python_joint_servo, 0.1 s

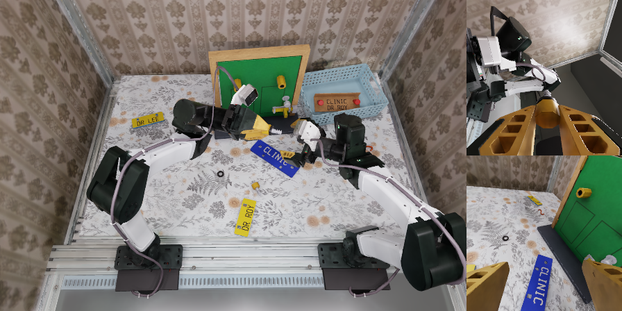R joints 14 65 35 3 -41 -36, 295 -120 205, 50 80 -35, 87 -42 28, 79. L joints -34 96 60 73 76 -110, 225 -34 360, -37 -92 14, -20 23 95, 23. Camera -181 22 950, 49 3 -87, 0 -100 -3
right.servo_j([0.247, 1.132, 0.611, 0.057, -0.719, -0.624])
right.gripper.move(0.079)
left.servo_j([-0.597, 1.679, 1.046, 1.276, 1.335, -1.915])
left.gripper.move(0.023)

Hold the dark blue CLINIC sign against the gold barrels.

right.servo_j([0.222, 1.191, 0.547, 0.153, -0.704, -0.569])
right.gripper.move(0.080)
left.gripper.move(0.000)
